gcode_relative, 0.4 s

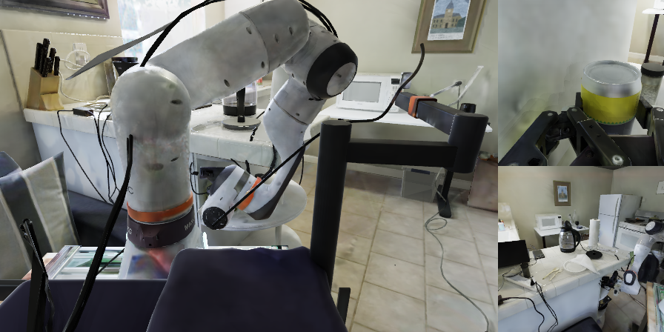R 526 -80 -209, 99 -4 -16, -4 -100 0, 56. Camera -473 -164 239, 94 1 -35, 1 -100 0

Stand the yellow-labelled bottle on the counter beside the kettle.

G91 G1 X-50.5 Y18.1 Z22.1 A0.0 B0.6 C7.1 S15.3
